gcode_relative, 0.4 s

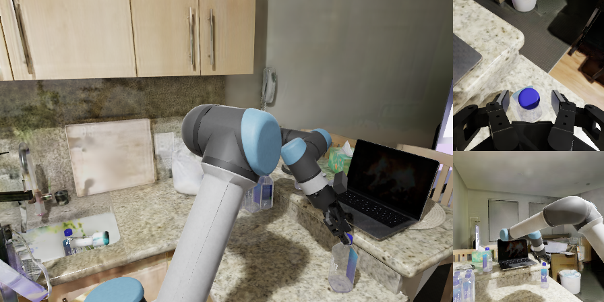R 569 -242 405, 20 -55 -81, -94 -34 0, 56. Camera -174 -468 882, 70 65 -31, 68 -73 0

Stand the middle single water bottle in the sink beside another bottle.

G91 G1 X1.1 Y-1.5 Z-3.6 A0.0 B-0.1 C-0.6 S56.5
